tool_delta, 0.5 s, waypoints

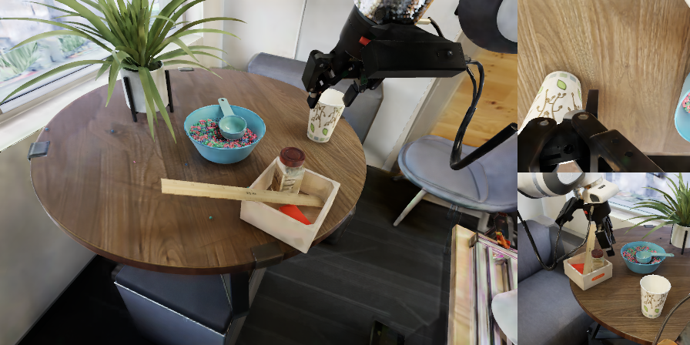R 150 225 457, -10 94 31, -96 -1 -29, 68. Camera 399, 7 66 75, 99 -10 0

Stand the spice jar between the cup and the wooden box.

R544560499500539497501
